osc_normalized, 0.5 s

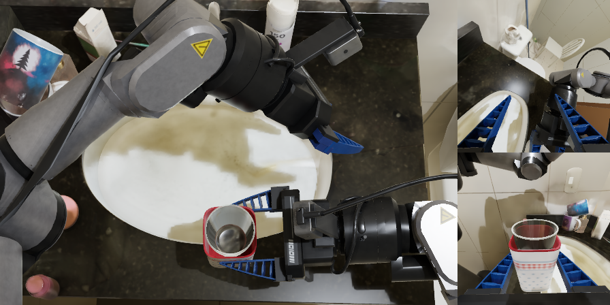R 287 1 109, -5 99 -15, 100 6 1, 68. L 424 -140 198, -7 -73 -68, -82 -35 46, 88. Camera 129 -3 984, 31 1 -95, 2 -100 0

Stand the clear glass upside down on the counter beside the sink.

[0.114, -0.355, 0.080, -0.088, -0.006, -0.168, 0.02, 0.000, -0.003, -0.017, 0.082, -0.038, 0.012, -0.74]
